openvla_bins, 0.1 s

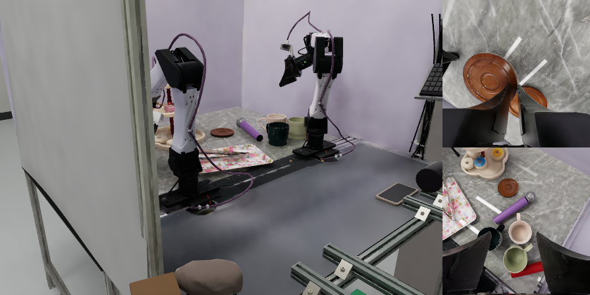R 267 -292 1653, -85 35 40, 28 -35 89, 87. L -286 19 1384, -5 66 75, 97 21 -13, 12. Camera 583, 0 -93 -36

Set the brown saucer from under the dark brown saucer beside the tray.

128 128 128 128 128 128 254 128 127 129 129 128 128 0
